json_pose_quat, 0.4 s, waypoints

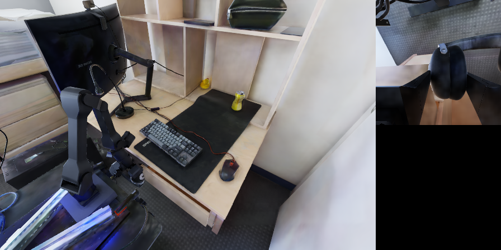R 217 24 -110, 14 -19 -97, 18 97 -16, 44. Camera -6 -467 618, 63 42 -65, 56 -83 0
{"arm": {"position": [0.217, 0.024, -0.110], "rotation": [0.078, 0.083, 0.989, -0.090], "gripper": 0.044}}

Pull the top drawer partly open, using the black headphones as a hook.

{"arm": {"position": [0.213, 0.037, -0.110], "rotation": [0.057, -0.004, 0.994, -0.088], "gripper": 0.002}}
